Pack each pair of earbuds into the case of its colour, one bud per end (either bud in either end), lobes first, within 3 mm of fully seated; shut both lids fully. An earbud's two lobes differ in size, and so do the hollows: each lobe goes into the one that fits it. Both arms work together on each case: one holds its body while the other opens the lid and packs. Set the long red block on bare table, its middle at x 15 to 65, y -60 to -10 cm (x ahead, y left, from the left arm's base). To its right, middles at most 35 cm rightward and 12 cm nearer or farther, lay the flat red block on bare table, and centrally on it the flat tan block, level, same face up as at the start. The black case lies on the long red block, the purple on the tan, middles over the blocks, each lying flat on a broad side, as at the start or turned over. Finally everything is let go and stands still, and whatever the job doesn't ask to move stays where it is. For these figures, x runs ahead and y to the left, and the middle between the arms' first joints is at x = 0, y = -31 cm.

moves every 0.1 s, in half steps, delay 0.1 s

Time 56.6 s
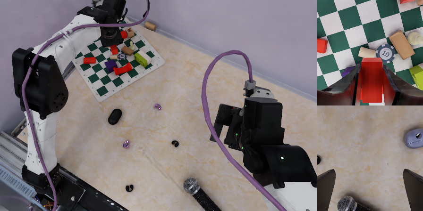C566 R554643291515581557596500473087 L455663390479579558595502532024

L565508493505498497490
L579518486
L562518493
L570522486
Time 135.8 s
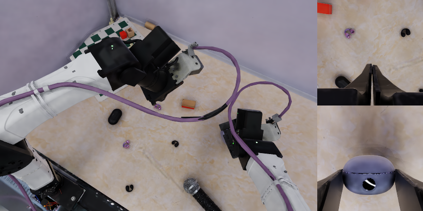C566 R564679299529584545538533414065 L505634314548586518538498407000

R419428556551444510490 L488492397490572494500
R420422549553444509490 L485492396491572491500
R422418546554444506490 L485488396490572490500
R424414540558444505490 L485486396490572487500
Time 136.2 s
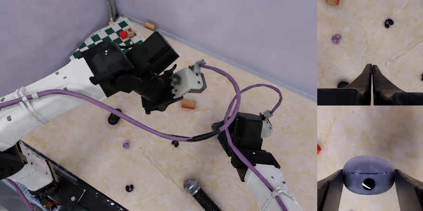C566 R556676302513578562553547429065 L506632304554584503510497401000

R424410536558444502490 L484486397490570487500
R424406531560444501490 L483486395489570485500
R422404528559444499490 L480484394490570483500
R423400522561444498490 L479482393489570481500
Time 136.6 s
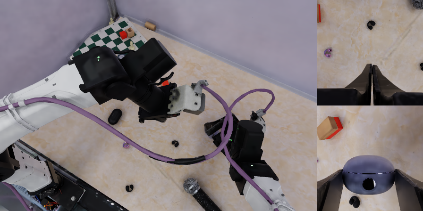C566 R548671302498567574565557450065 L506629294557581488482498402000

R424398515562444495490 L477482394489568481500
R426398507563446494490 L486474389488566479500
R426396502563446494490 L496468386488564479500
R427396497564446492490 L520476388487548484500
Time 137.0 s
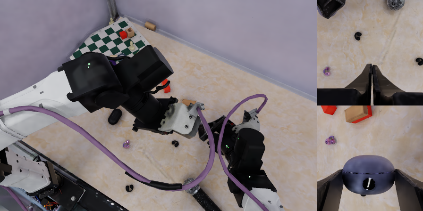C566 R540666301483554583574563475065 L506625284559576473457501410000

R429394492564446492490 L540484395488534491500
R442406495555458492490 L535484423489522492500
R441406489555458492490 L527490453490512494500
R440406483559456490490 L512500477489506497500
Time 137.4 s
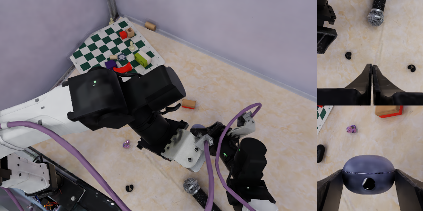C566 R534660299469540586578563499065 L510622271557573462442503418000

R435406470562452488490 L504502486488504500500
R434404464564450487490 L503504485488504500500
R435402458567450485490 L501504486489504501500
R436402455569450484490 L501504486491504500500
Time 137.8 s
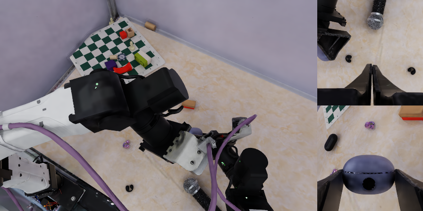C566 R528655294457527586579558521065 L511622270557572462442503419000

R439404447569452484490 L500504488491504500500
R438408443571452483490 L500502491494504501500
R440410437570452482490 L499502494
R442412434572454481490 L499504498
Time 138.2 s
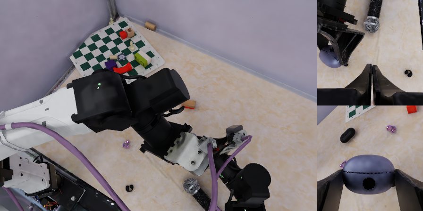C566 R522649287443513581576546546065 L511622268557571458441500420000

R447418433567456481490
R452426435564460483490 L497500502
R458434441557464484490 L497500502
R467444457546472488490 L497500502
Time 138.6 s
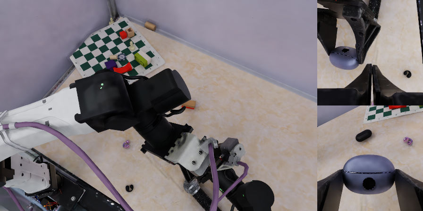C566 R517643279432501573570529565065 L512622268556571457440499420000

R469450460541476491490 L497500502
R473454465536478491490 L497500502
R474460462535480492490
R475462464534480490490
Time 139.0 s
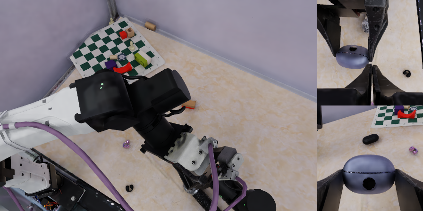C566 R515640275427496568566519573065 L511623268556571457440498420000

R476462465533480493490
R476464465532480491490
R478464464530482492490
R481468470527484494490
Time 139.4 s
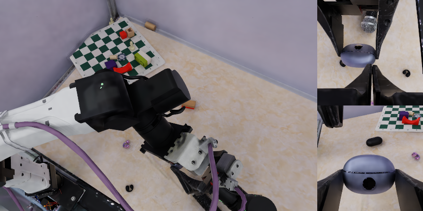C566 R514639272424493564563512577065 L511623268556571457440498420000

R482470476523486496490
R483472482520488495490
R484478484517490497490
R486480483517490497490
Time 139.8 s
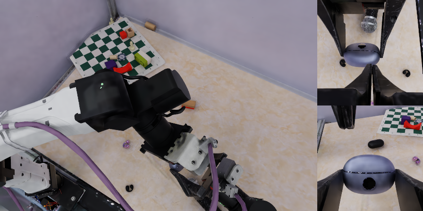C566 R513637271422491562562508578065 L511623268556571457440498420000

R487480484515490498490
R488482486512492498490
R492484490511494499490
R495490496506498499490
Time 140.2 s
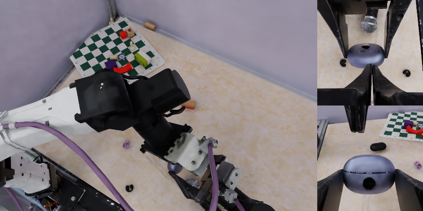C566 R512636269420489559559504581065 L511623268556571457440498420000

R499494498
hold
hold
R503504501
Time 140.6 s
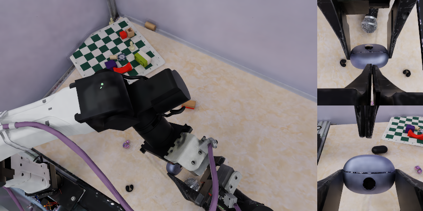C566 R511634268419488557557501582065 L511623268556571457440498420000

R502504503
R502504503
R502502503
R502502503
R502502503
R502502503
R502502503
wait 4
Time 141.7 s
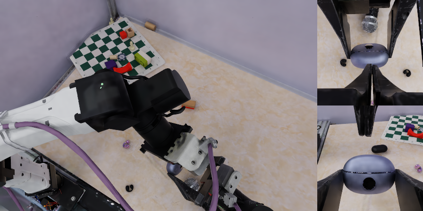C566 R511635269419488558558502581065 L511623268556571457440499420000

hold
L514506492
L529514486
L536524482
L538534481
L531534482
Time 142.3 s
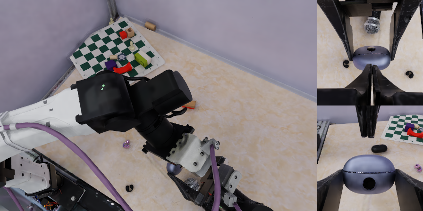C566 R511635269419488558558502581065 L513623268557571458440501420000

L523544485
L517552486497498506500
L514558483496498509500
L507556487494498510500
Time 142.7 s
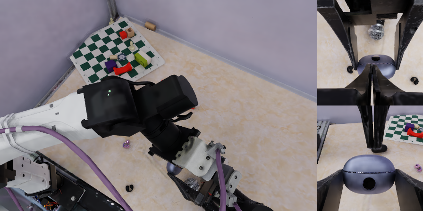C566 R511635269419488558558502581065 L516624267559570459440504420000

L501550490495498507500
L499546494495498507500
L493544495495498507500
L489534497495498507500
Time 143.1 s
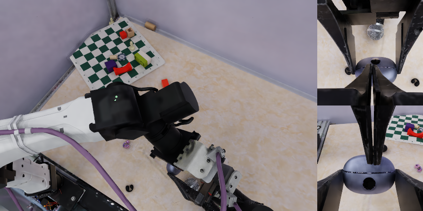C566 R511635269419488558558502581065 L517628267558570459440503420000

L489530497494500506500
L490524494496500505500
L491522496
L492520493
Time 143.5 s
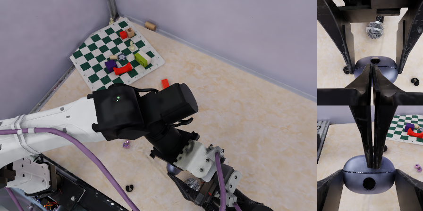C566 R511635269419488558558502581065 L516630267557571459441502420000

L493518492
L493518492
L493518492
L492514493
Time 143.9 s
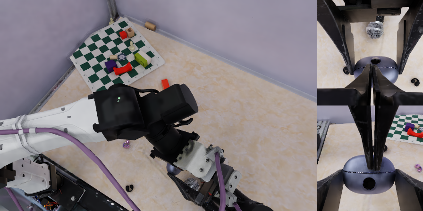C566 R511635269419488558558503581065 L517630267558571459441502420000

R500496500 L491512491
R500494500 L489510492496500505500
R500494500 L490508494497500506500
R500494500 L490508494497500506500
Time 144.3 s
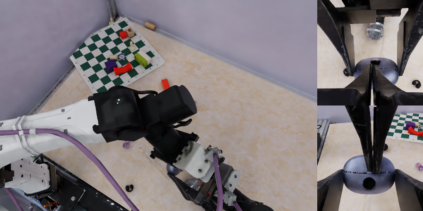C566 R511635269419489558558503581065 L517631267558570458440502420000

R500494500 L491508496497500506500
R500494500 L491508496497500506500
R500494500 L491508496497498506500
R501494502 L492506498498498505500
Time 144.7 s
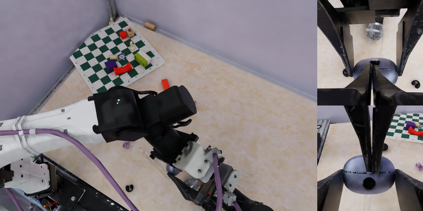C566 R511635269419489558558503581065 L517631266558570458440502420000

R501494502 L493506499498498505500
R503494501 L493506499
R500494500 L495506498
R500496500 L496504500
R500494500 L496506500
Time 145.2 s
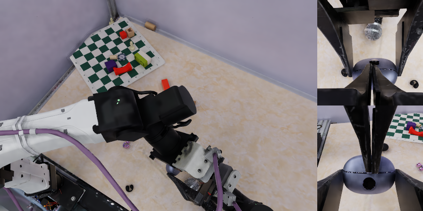C566 R511635268419489558558503582065 L516631266558570457440501420000

R501494502 L498504501
R500496500 L498504501
R500496500 L498504501
R501496502 L498504501
R500496500 L498504501
R501496502 L493500504
R500496500 L490496508
L487494510
L482494512
L479494516
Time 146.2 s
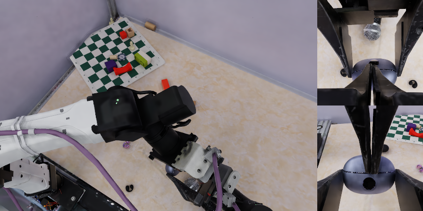C566 R510635268419488557557502582065 L516631266558569457440500420000

L475496521
R504502503 L472500525
R504502503 L472504525
R504502503 L474510524505500504500
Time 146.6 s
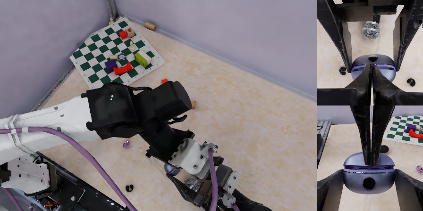C566 R510635268419488557557502582065 L514629267558568456441499419000

R504502503 L478516522505502504500
R504502503 L486518517505502502500
L494516510505504502500
L503512505504506500500
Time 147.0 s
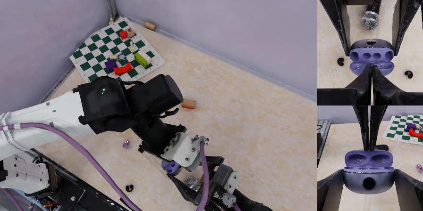C566 R511635268419488557557502582065 L509630270557571458443497418000

L514502504506506494500
L514502504505506493500
L516500505505506493500
L514502504503504494500
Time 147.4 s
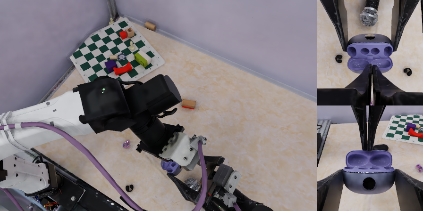C566 R511635268419488557557502582065 L508631270556571458443497418000

L514502504503504494500
L513502502503502496500
L513502502
L516492500
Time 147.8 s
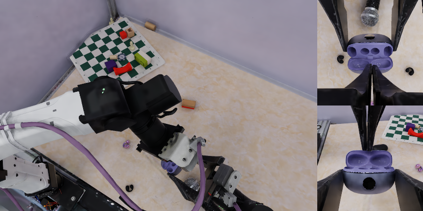C566 R511635268419488558558502582065 L508631270556571458441498419000

L519484496
L518470499
R497496499 L513454499
L501434506
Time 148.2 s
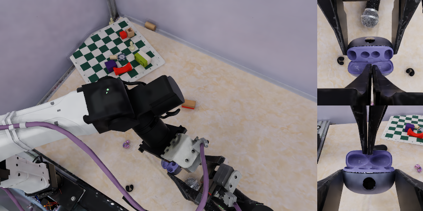C566 R511634269419487558558501581065 L510631270555572457440497420000

R498510497 L485414515502498495500
R499518494491498500490 L468432536503486494540
R499520494488498500490 L455458555503476494540
R497520495488498500490 L457478549502476495540
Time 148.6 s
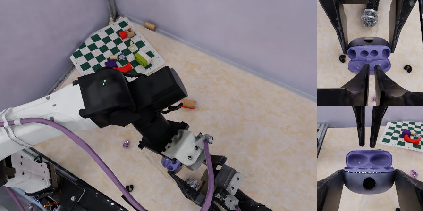C566 R511632269420485558558498581065 L509626272554573458441497419021

R497520495488498500490 L452494545502472492509
R497518495491498500490 L456500540505470488505
R500512496495498498490 L455512546507464487500
R499508494 L458514556507460484500
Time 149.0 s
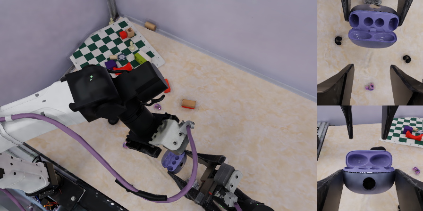C566 R511634269420487558558501581065 L500632278555575463451493413045

R499508494 L465514556508458482500
R497504495 L464518554508458482500
R497504495 L483498544508468482500
R498504497 L484500541510468481500
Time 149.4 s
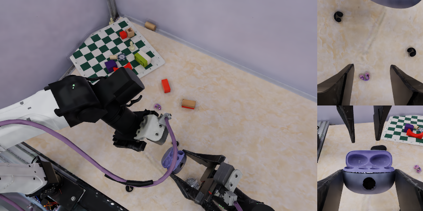C566 R511634269419488558558502581065 L490642283559576474467493406045

R500504496 L484506541510468481500
L466524542509462483500
L478504538507468484500
L482502538511468482500
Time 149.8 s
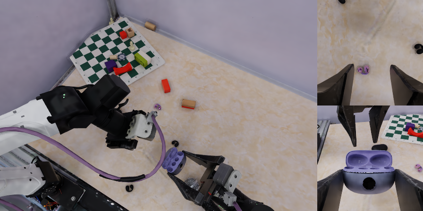C566 R511635269419489558558502582065 L483650286562577482479494402045

L481508536511468482500
L467528535509464483500
L477510533509470483500
L483508535511470482500
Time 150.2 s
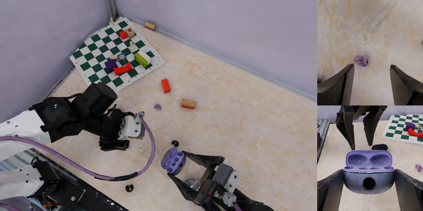C566 R511635269419489557558502582065 L476659288563577490491494401045

L483512535511470482500
L474526531509466483500
L480514530510470485500
L499506531512478484500
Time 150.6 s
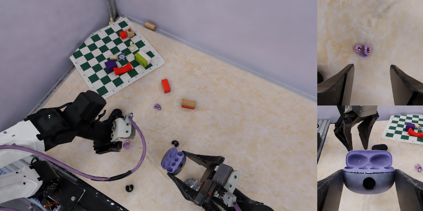C566 R511635269419489557558502582065 L469667288564577498503495400045

L511500533513484482500
L515504531511486482500
L514504529510486485500
L517496530510488485500
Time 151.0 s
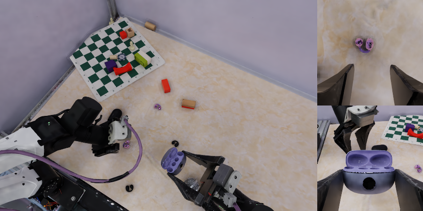C566 R511635269419488557558501582065 L467673289565576502508496400045

L518492529510488485500
L516492528508490486500
L515492526507490487500
L515492526508490489500
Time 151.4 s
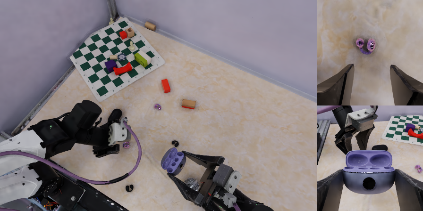C566 R511635268419488557557501582065 L467676289566575504509497400045

L514492524508490489500
L515488523507490487500
L515482523507490487500
L518478524505492488500
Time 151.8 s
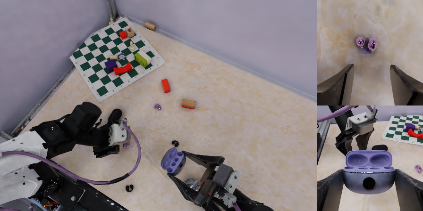C566 R511635268419488557557501582065 L466679289566575505510498401045

L518476524506492490500
L517476522506492490500
L517474522506492490500
L517474522506492490500
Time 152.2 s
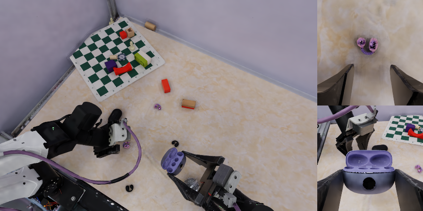C566 R511635268419488557557501582065 L467679290566575505511498401045

L512476518506494490500
L511478515505496493500
L509482511506498494500
L506488506
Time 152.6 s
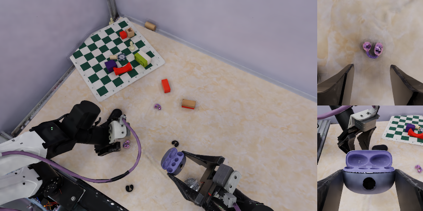C566 R511635268419488557557501582065 L468677292568572509514498401045

L505492504
L504494503
L504494503
L504496503
hold
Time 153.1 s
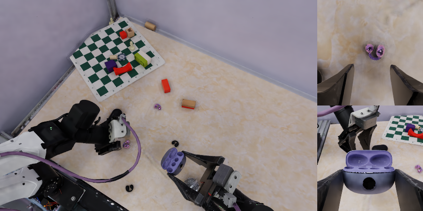C566 R511635268419488557557501582065 L468676292569572510515500401045

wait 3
L512514498498504501500
L523526496498508501500
L526530497498508501500
L525530495500508500500
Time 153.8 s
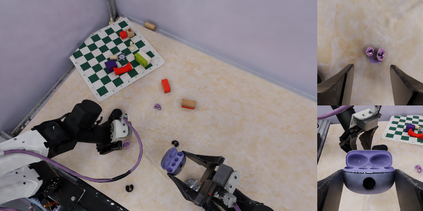C566 R511635268419488557557501582065 L470677292569572508513499401045

L522524499
L520524498
L513528495498502501500
L505526493
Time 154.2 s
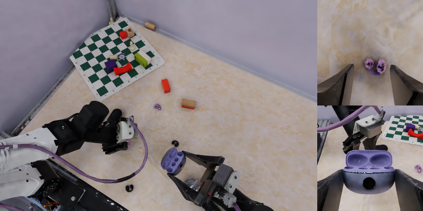C566 R511635268419488557557501582065 L474679293570571507510501400045

L500528491
L497530490
L496536489
L492536486
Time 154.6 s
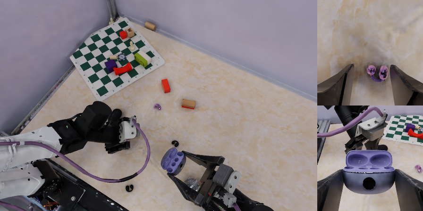C566 R511635268419488557557501582065 L476681294571570508509502400045

L489534484496500505500
L485530481494500506500
L483532478494500506500
L480532477492500507500
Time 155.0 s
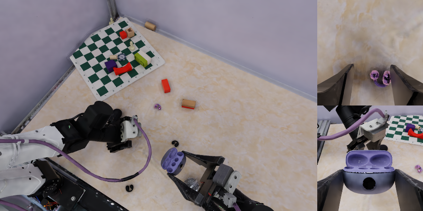C566 R511635268419488557557501582065 L477681295571569509509503400045

L479534475492500507500
L481528478492500507500
L488518486494500506500
L498506497
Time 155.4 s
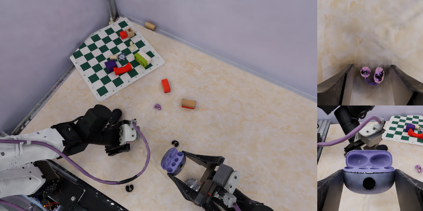C566 R511635268419488557557501582065 L475685292570572507509500400045

hold
hold
hold
L499500498500500500460
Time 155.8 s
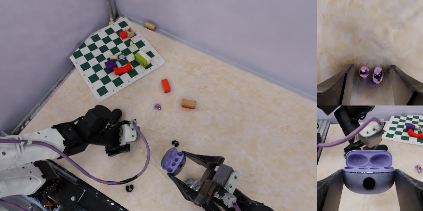C566 R511635268419488557557501582065 L475685292570572507510500400045

L499500498500500500460
L497500499500500500466
L497500499500500500472
L497500499500500500472
